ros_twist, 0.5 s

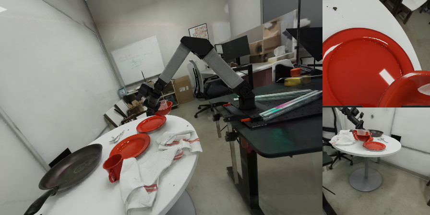R 496 -140 135, 53 -62 -58, -51 -78 37, 5. Camera 280 567 391, 22 -93 -30, -94 -12 -30

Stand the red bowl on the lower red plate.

twist: {linear: {x: 0.107, y: -0.036, z: -0.011}, angular: {x: 0.01, y: 0.00, z: 0.49}}
gripper: {position: 0.000}
